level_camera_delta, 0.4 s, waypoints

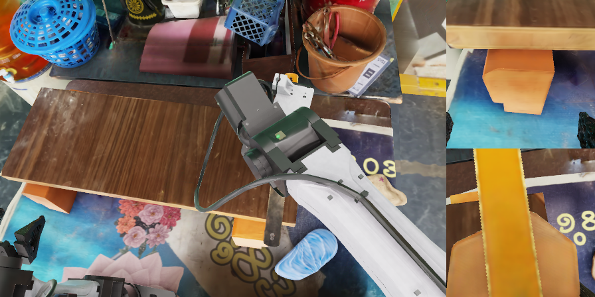R 50 551 260, 16 85 50, 95 2 -32, 66. L -466 630 147, 16 55 82, 98 0 -19, 93. Camera 738, -9 91 41, 100 10 0

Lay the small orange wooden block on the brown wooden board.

R459508501501507496459 L500500500500500500501
